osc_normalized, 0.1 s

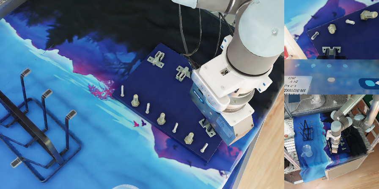R 349 336 52, 0 -1 -100, -26 -97 1, 11. Camera 704 390 725, -39 -30 -87, -68 73 5

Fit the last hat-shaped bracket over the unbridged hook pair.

[-0.114, -0.012, 0.000, -0.001, 0.002, 0.091, 0.92]
